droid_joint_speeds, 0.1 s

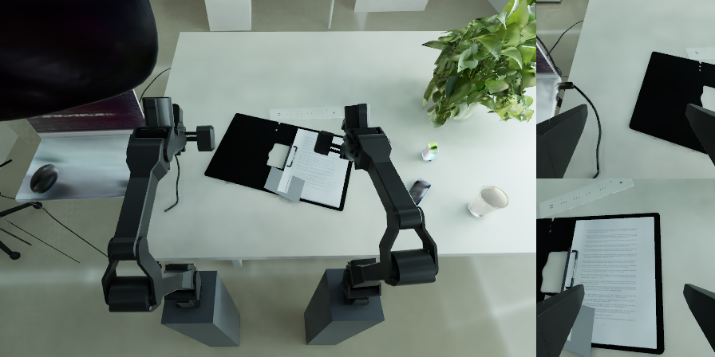R joints 4 77 66 -42 6 20, 357 -221 188, 61 -6 -79, -26 -96 -13, 86. L joints 0 69 73 -43 -1 0, 353 230 276, 77 1 -64, 0 -100 -1, 86. Camera -191 2 876, 55 0 -83, -1 -100 -1

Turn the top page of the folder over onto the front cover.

[0.22, 0.31, -0.36, 0.08, 0.29, 0.94, 0.00, 0.00, 0.00, 0.00, 0.00, 0.00, 0.00, 0.00]
